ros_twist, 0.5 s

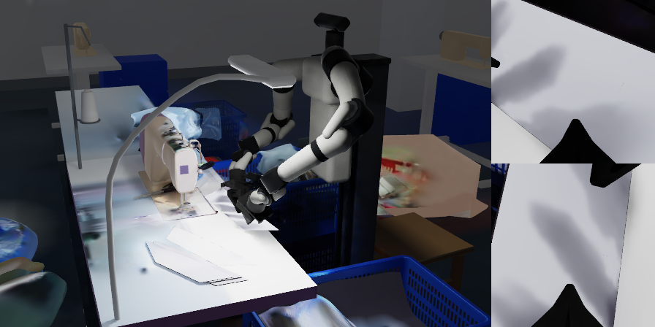R 334 47 16, 15 60 -79, 87 30 39, 0. L 331 141 15, 2 -54 -84, -45 75 -49, 0. Camera 896 1710 819, -31 -89 -34, -94 33 0

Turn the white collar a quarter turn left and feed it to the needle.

right_twist: {linear: {x: 0.042, y: -0.015, z: 0.000}, angular: {x: -0.24, y: -0.40, z: 0.32}}
right_gripper: {position: 0.000}
left_twist: {linear: {x: -0.010, y: -0.031, z: 0.000}, angular: {x: -0.16, y: 0.30, z: 0.47}}
left_gripper: {position: 0.000}
